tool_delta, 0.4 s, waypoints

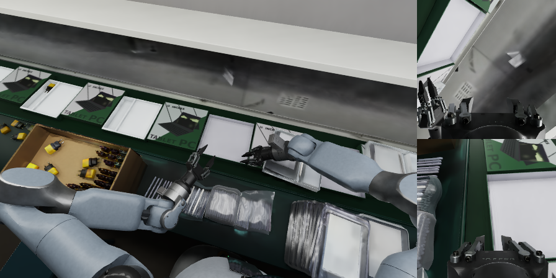R 163 849 403, -61 77 20, 33 1 94, 29. L 6 696 362, 54 11 83, -49 -77 41, 60. Camera 932, 0 85 52, 100 0 0

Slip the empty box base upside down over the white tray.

R501499517501500499501 L500501500500500500501
